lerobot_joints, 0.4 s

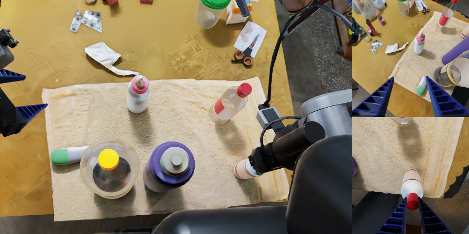R joints -79 -64 73 -145 -82 84 -3, 185 -146 143, 1 0 -100, 22 -98 0, 23. L joints 23 75 56 -116 118 84 129, 298 344 329, 41 -54 -73, -80 -61 0, 63. Camera 104 190 860, 27 -17 -95, -4 -99 16
{"right_j1.pos": -78.9, "right_j2.pos": -63.8, "right_j3.pos": 72.5, "right_j4.pos": -144.6, "right_j5.pos": -82.3, "right_j6.pos": 84.5, "right_j7.pos": -2.5, "right_grip.pos": 22, "left_j1.pos": 23.5, "left_j2.pos": 74.9, "left_j3.pos": 56.3, "left_j4.pos": -115.9, "left_j5.pos": 117.6, "left_j6.pos": 84.3, "left_j7.pos": 128.7, "left_grip.pos": 60}

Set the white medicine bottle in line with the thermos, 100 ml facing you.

{"right_j1.pos": -75.6, "right_j2.pos": -62.6, "right_j3.pos": 72.8, "right_j4.pos": -144.5, "right_j5.pos": -78.6, "right_j6.pos": 85.3, "right_j7.pos": -2.2, "right_grip.pos": 0, "left_j1.pos": 23.5, "left_j2.pos": 74.9, "left_j3.pos": 56.3, "left_j4.pos": -115.9, "left_j5.pos": 117.6, "left_j6.pos": 84.3, "left_j7.pos": 128.7, "left_grip.pos": 61}
